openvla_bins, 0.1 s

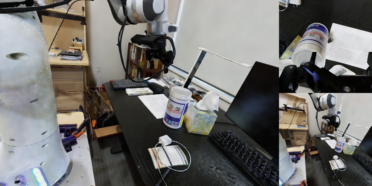R 95 -108 663, 11 85 51, -62 -34 70, 88. Camera 472, 13 -89 -43

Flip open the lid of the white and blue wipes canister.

134 137 124 131 130 127 138
